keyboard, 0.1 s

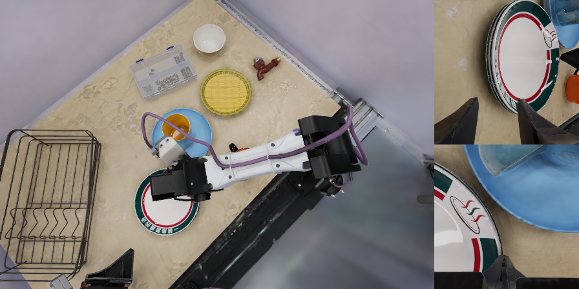R -88 711 80, -30 89 34, 73 -2 68, 0. L -242 662 -137, -11 49 87, 49 -73 47, 36. Camera 767, -1 97 24, 100 1 0

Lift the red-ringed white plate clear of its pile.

R> f2
